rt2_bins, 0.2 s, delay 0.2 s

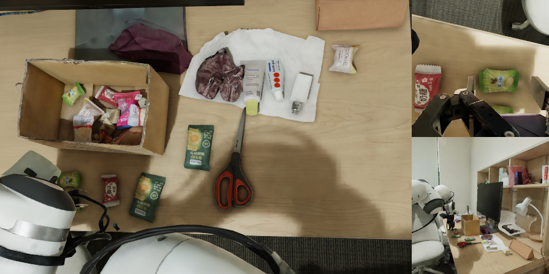R 543 540 21, 0 1 -100, -6 100 1, 69. Camera 469 132 868, 19 12 -97, -14 -98 -15

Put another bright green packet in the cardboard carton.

0 127 126 127 127 129 128 55
